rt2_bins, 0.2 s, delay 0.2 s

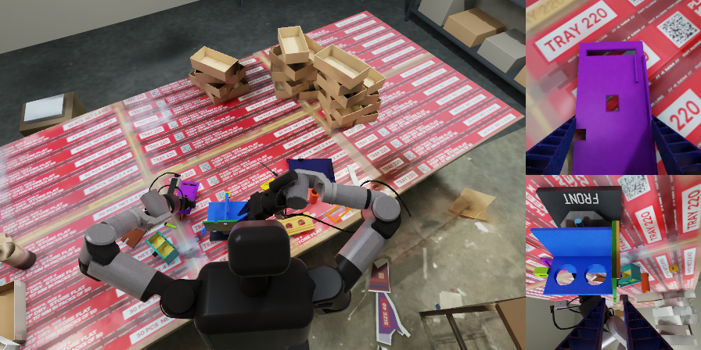R 294 42 196, 4 66 -75, -100 5 -1, 24. L 487 306 14, 59 -12 -80, -21 -98 -1, 86. Camera -200 -37 1220, 55 -1 -83, -6 -100 -3

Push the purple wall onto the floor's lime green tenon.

0 128 128 128 128 128 128 196 127 128 138 128 129 128 143
